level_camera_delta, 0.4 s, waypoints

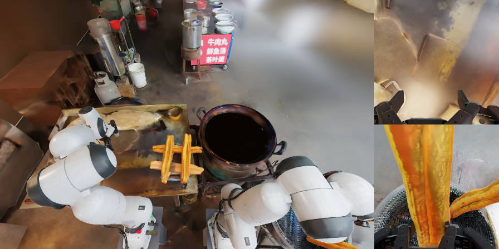R 845 916 131, 32 94 -9, -23 -1 -97, 48. L -522 924 547, -1 100 0, 49 0 -87, 90. Camera 1156, 0 78 62, 100 0 0

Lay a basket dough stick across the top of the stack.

R371492622505497523499 L500500500
